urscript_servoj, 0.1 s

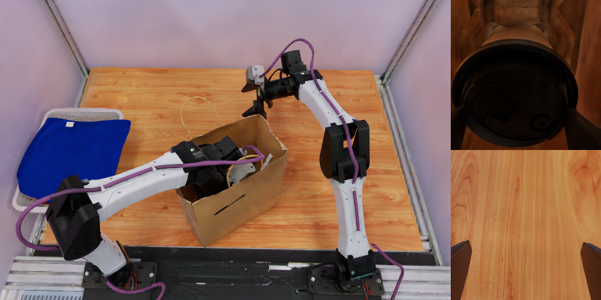R joints 15 139 125 -41 -60 -65, 515 -33 131, 6 91 -41, 97 4 23, 85. L joints -53 90 72 -56 2 4, 178 59 119, 12 -24 -96, -85 -53 3, 71. Camera -162 11 959, 51 2 -86, 2 -100 0
servoj([0.2613, 2.4207, 2.1753, -0.7070, -1.0442, -1.1321]) # right
rq_move(3) # right
servoj([-0.9302, 1.5678, 1.2572, -0.9861, 0.0419, 0.0784]) # left
rq_move(43) # left

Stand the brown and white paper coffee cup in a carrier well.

rq_move(0) # right
servoj([-0.9330, 1.5777, 1.4206, -1.1352, 0.0405, 0.0762]) # left
rq_move(76) # left
